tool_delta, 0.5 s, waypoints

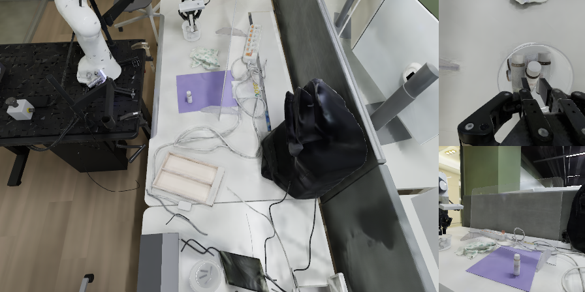R -157 996 1330, 4 100 3, -98 4 -18, 22. Camera 1092, 1 89 46, 100 -1 0

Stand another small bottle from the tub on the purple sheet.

R517507524510504507514
